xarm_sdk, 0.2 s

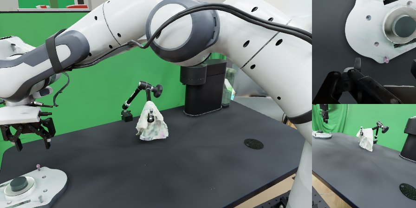R 541 548 148, 1 -2 -100, 26 96 -1, 77. Camera -146 422 561, 84 -37 -41, -41 -91 0
arm.set_servo_cartesian([540.6, 548.0, 148.0, -179.4, 1.0, 164.7])
arm.set_gripper_position(778)

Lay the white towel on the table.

arm.set_servo_cartesian([540.9, 456.1, 168.2, -180.0, -0.1, 164.8])
arm.set_gripper_position(780)
